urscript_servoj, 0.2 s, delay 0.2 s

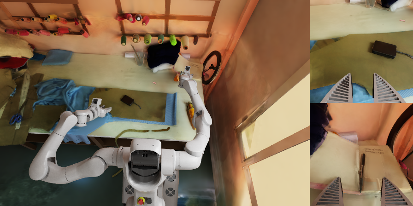R joints 6 -28 -41 -66 77 -41 -48, 844 -285 67, 77 -20 -61, -25 -97 1, 90. L joints 111 68 -76 -136 -119 63 34, 419 345 120, 63 -12 -76, -19 -98 0, 47. Camera -188 -49 1220, 52 3 -85, 6 -100 0
servoj([0.1056, -0.4824, -0.7223, -1.1536, 1.3377, -0.7127, -0.8406]) # right
rq_move(63) # right
servoj([1.9328, 1.1897, -1.3277, -2.3812, -2.0791, 1.0990, 0.5941]) # left
rq_move(154) # left

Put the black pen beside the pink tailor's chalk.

servoj([0.1308, -0.4527, -0.7308, -1.0856, 1.3183, -0.6873, -0.8238]) # right
rq_move(60) # right
rq_move(151) # left
